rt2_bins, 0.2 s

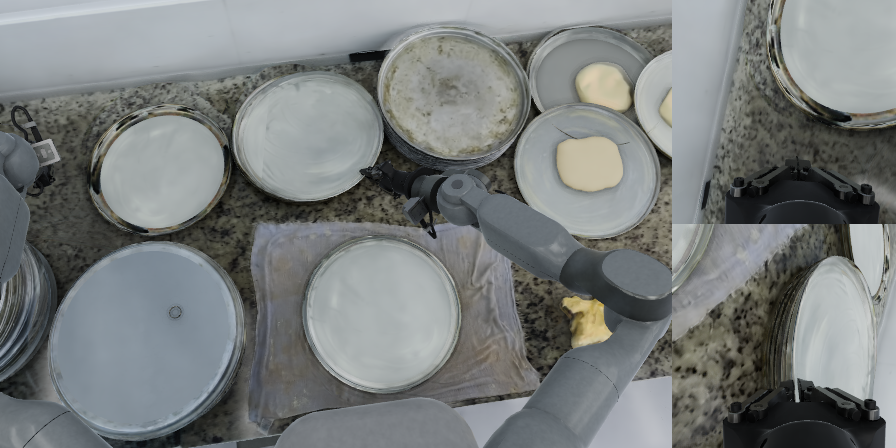R 642 -149 69, 55 51 -66, 48 45 75, 8. L 710 522 163, 45 13 -88, -85 -24 -47, 0. Camera 110 -14 1284, 32 -4 -95, -13 -99 0

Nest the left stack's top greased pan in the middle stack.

0 128 128 128 128 128 128 255 128 128 128 128 128 128 255
